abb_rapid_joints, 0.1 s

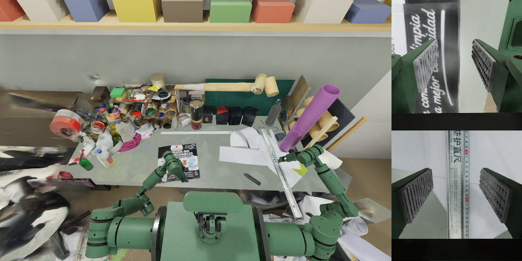R joints 149 -41 45 93 62 -94 -155, 507 -546 114, 32 3 -95, 10 -99 0, 54. L joints -113 -99 138 -106 -21 114 21, 395 134 30, 4 -24 -97, -99 -16 0, 40. Camera -90 38 1190, 62 3 -79, 4 -100 -1
T_ROB_R: MoveAbsJ [149.5,-41.0,44.7,92.9,61.9,-93.5,-155.2], vmax, fine, tool0;
T_ROB_R: g_MoveTo 54.0;
T_ROB_L: MoveAbsJ [-113.2,-98.9,137.9,-106.1,-20.6,114.5,20.9], vmax, fine, tool0;
T_ROB_L: g_MoveTo 39.7;

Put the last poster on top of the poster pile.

T_ROB_R: g_MoveTo 56.3;
T_ROB_L: MoveAbsJ [-114.2,-99.5,137.5,-106.9,-21.3,116.2,20.3], vmax, fine, tool0;
T_ROB_L: g_MoveTo 40.3;
